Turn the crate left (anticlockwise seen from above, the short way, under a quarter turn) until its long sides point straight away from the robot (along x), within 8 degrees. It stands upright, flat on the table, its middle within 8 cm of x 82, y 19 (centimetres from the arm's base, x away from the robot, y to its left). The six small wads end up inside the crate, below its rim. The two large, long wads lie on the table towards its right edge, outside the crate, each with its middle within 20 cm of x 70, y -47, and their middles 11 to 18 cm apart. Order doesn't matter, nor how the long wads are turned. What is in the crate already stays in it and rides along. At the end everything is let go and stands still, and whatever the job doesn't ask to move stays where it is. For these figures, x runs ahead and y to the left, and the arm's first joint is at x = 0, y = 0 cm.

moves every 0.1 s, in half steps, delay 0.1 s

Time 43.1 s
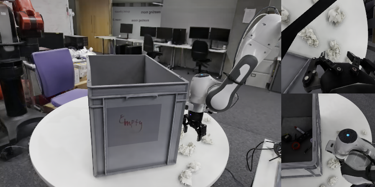C521 R573643461501600501558500419088e644494427

R498502504
hold
hold
hold
hold
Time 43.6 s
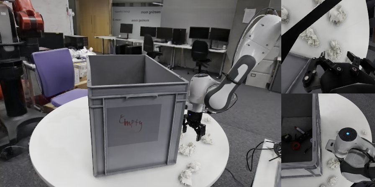C521 R572644462500600500558500419088e643495429

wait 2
R504518496500510500500
R509538495500520500500
R509554495500520500500
R504562496502514502500
R498560498502508502500
R496552500504506502500
R494540503506504503500
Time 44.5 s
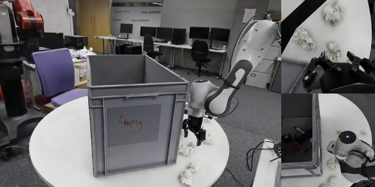C521 R575652461501600497552497415088e641498432

R491532507506504503500
R489526507506502503500
R489526507506502503500
R491526507506502503500
R491528505506502503500
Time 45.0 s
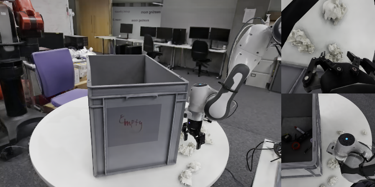C521 R575656461502600497552497415088e638501435

R491522505506502503460
R491518505506502503460
R491512505506502503460
R491508505506502503460
R493506505506502503460
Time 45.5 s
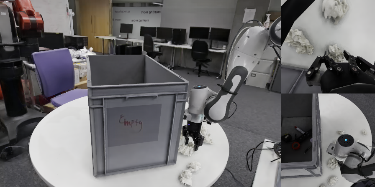C521 R574659461502600497552497415059e636502436

R493506505506502503460
R496508504504502502460
R498508502504502502460
R498508502502502502460
R500508498502502500460
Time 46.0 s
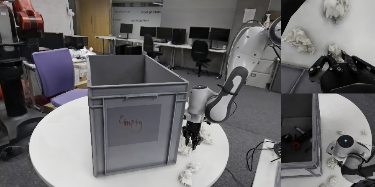C521 R573659462501600500552499414042e636502436

R502508498
R502508498
R502506498
R502506498
R502506498
R502506498
R502506498
R502506496
R502506496
R502506496
R502506496
R502506496
R504478504500508500490
R505448511502516498490
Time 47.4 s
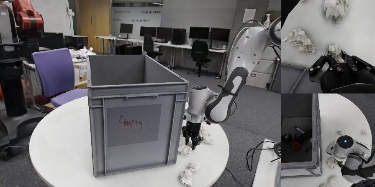C521 R573659462501600500551500414042e636502435

R511412527504528498490
R522378540504538498490
R538364564502546496490
R552362580502550496490
R560388581500546496490
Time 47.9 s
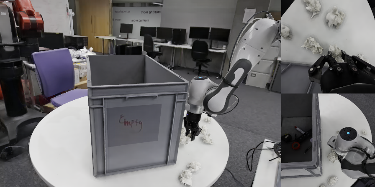C521 R574646470500600504534503406042e641497431

R559414576498540498490
R553436570496534498490
R539458546494524497490
R535468548494524499490
R537470552492524499490
